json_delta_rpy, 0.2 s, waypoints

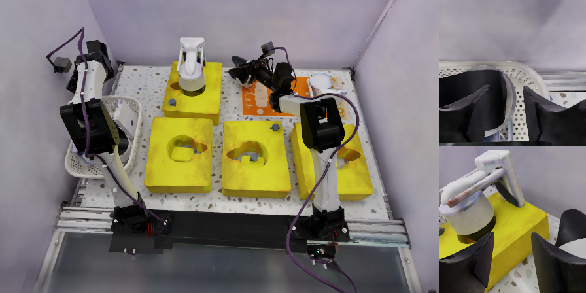R 576 -19 174, 61 78 11, 78 -56 -28, 48. L 412 548 165, 0 81 -58, 100 -1 -1, 41. Camera -165 18 893, 47 3 -88, 4 -100 -1

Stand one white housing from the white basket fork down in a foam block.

{"right": {"position": {"x": 0.2, "y": 0.0, "z": 0.2}, "rotation": {"roll": 0.0, "pitch": -0.1, "yaw": 0.0}}, "left": {"grip": 0.00}}
